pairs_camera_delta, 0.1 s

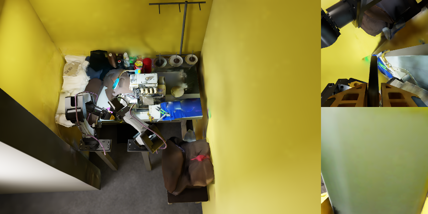R -263 8 1469, -21 -15 97, 91 32 25, 79. L -313 71 1468, 88 41 26, -22 -15 96, 10. Camera 1421, -1 -45 -89

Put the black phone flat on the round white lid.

R: position x=+1 y=-2 z=-4 rotation rx=+0.1 ry=+0.2 rz=+0.4 grip=-12 | L: position x=+0 y=+0 z=-1 rotation rx=+0.3 ry=+0.0 rz=+0.0 grip=+22
